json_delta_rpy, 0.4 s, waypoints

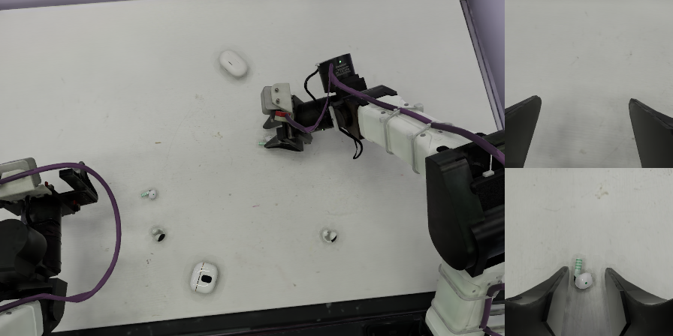R 410 -75 30, 4 87 -49, 100 -3 4, 34. L 360 316 92, 97 11 -21, 12 -99 1, 86. Camera 135 -11 771, 27 -3 -96, -11 -99 0

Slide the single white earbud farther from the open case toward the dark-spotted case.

{"right": {"position": {"x": -2.7, "y": -2.2, "z": -6.9}, "rotation": {"roll": -1.1, "pitch": 1.2, "yaw": -1.1}, "grip": 0.38}, "left": {"position": {"x": 0.0, "y": 0.0, "z": 0.1}}}
